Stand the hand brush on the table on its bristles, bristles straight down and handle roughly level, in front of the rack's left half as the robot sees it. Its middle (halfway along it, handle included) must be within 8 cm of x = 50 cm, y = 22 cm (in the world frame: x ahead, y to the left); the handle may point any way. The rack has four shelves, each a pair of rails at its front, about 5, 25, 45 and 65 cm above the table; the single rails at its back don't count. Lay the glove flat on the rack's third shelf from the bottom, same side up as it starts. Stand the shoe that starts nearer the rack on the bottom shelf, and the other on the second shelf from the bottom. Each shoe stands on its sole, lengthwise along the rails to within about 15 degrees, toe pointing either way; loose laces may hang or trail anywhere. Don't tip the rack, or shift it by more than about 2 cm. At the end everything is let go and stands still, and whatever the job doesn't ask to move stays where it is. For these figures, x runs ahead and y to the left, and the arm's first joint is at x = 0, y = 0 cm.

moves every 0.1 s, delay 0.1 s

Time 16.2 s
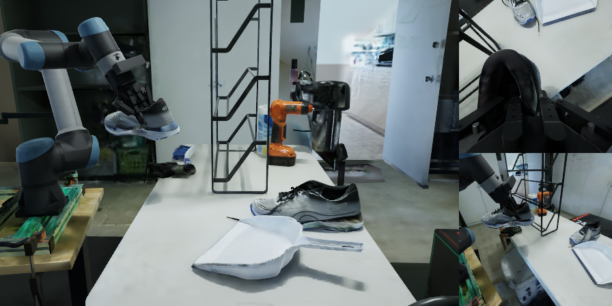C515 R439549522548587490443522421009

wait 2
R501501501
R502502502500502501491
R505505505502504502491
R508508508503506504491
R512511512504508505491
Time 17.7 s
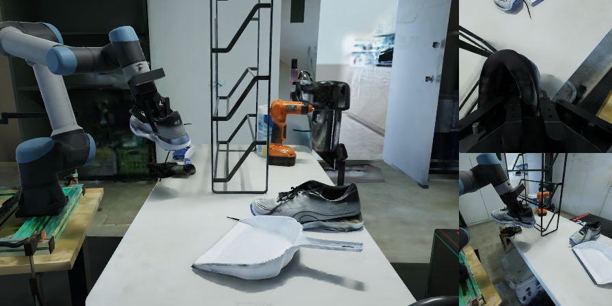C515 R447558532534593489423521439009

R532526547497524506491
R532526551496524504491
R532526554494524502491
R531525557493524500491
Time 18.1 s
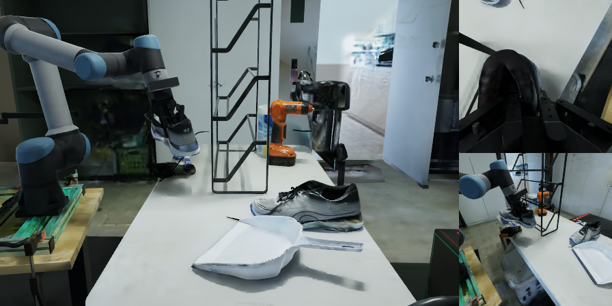C515 R454565542525595483412515456009

R529524559492523498491
R527523561492522496491
R525522561492520494491
R522520560492518493491
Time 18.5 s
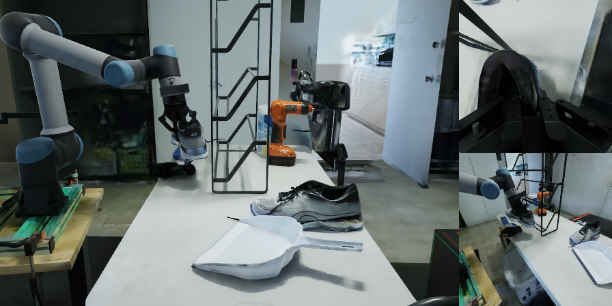C515 R461572557520594472404513476009

R520518557492516492491
R517516554492515492491
R514514549493513492491
R511512543494510492491
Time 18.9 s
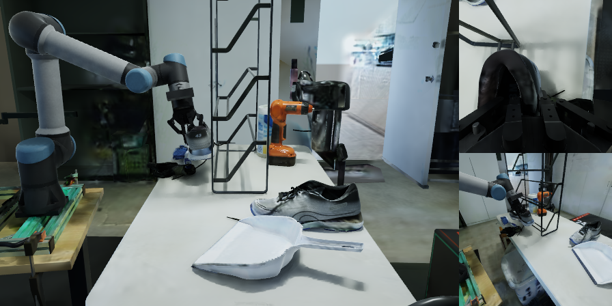C515 R465577571520591463402517489009

R509509535495508493491
R507506526497505494491
R505503517498503496491
R504501511499502497491
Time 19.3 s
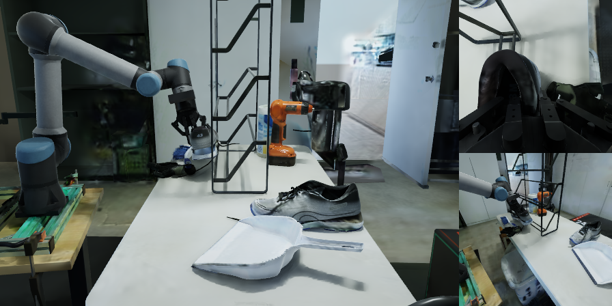C515 R467579579522588458403522496009

R503500506
R503499504
R503499503
R502499502
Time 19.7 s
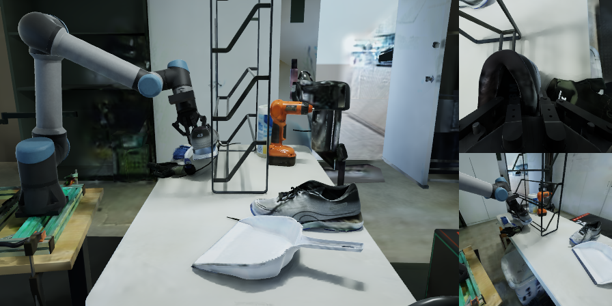C515 R467580581522587457403523497009

R502499502
R502499501
hold
hold
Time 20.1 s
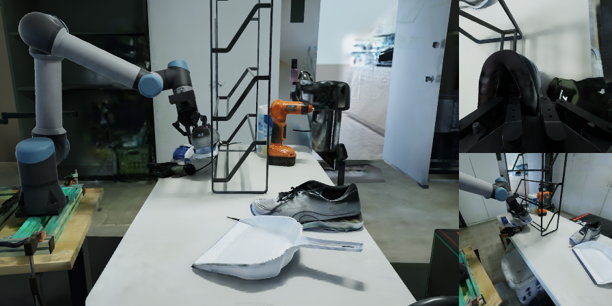C515 R468580581523587457403524497009

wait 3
R504502500
R509503500
R514505500
R517506500501501500491
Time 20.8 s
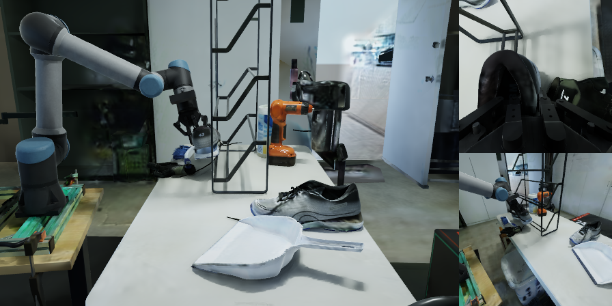C515 R469580582523587457403524497009

R519506499
R520506499502502500491
R520506499
R521506499
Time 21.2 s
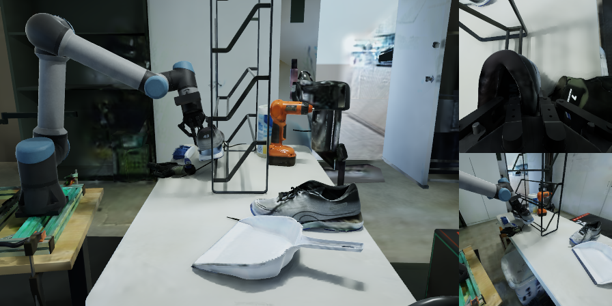C515 R473581582523587457403524497009

R521507498
R521507498
R519507498
R517507498
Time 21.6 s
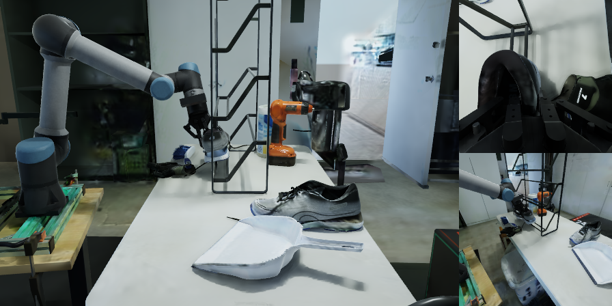C515 R478583582522588458403524498009

R513508498
R509509498
R505507498
R503505498
